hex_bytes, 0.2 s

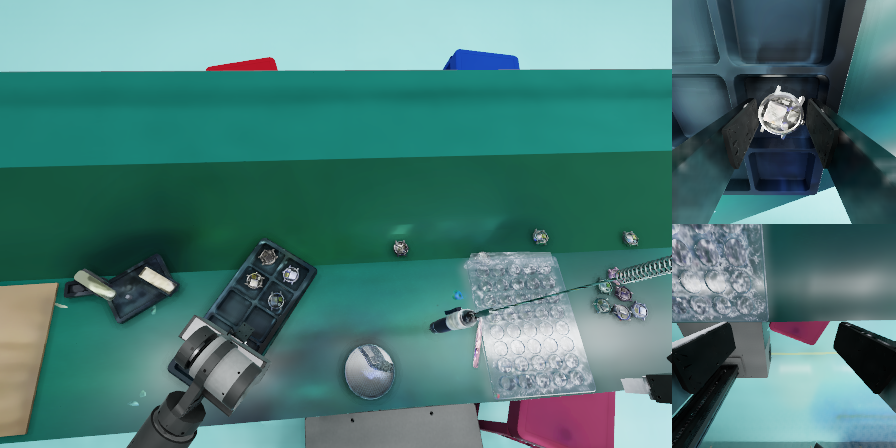R 656 693 -42, 0 100 -3, 100 0 6, 86. L -157 804 19, 0 100 1, 86 0 -51, 41. Camera 821, 6 93 37, 100 -6 0

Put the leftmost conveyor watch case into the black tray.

8008008008008008000007FD8017CB8087F77FB884
